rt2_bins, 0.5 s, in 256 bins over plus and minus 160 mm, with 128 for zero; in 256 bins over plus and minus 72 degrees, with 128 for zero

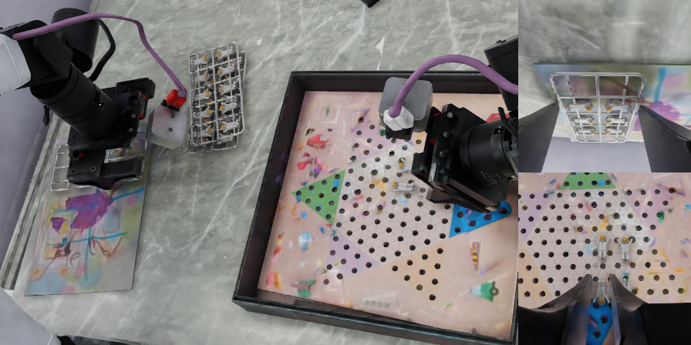R 298 -42 33, 4 85 -53, 100 -5 0, 20. L 332 405 21, 0 4 -100, -99 -15 0, 86. Camera 2 -200 718, 36 44 -82, 21 -90 -39

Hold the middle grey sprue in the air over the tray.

0 130 129 148 130 123 128 201 130 127 151 128 123 135 0
